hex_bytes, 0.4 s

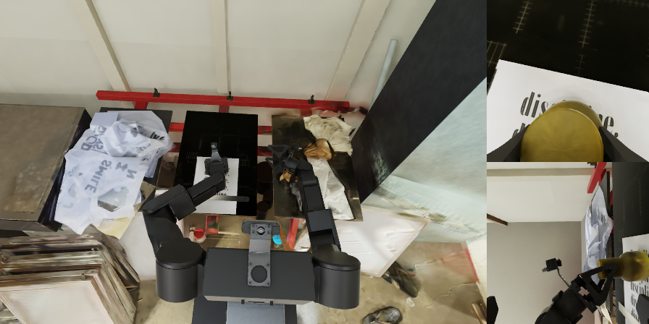R 137 1066 675, -87 0 49, 0 100 0, 99. L -103 1158 678, -10 76 64, 99 0 15, 48. Camera 1238, 2 86 51, 100 -2 0

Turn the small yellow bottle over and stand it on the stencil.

8008008008008008000007F67F98038067FC810259
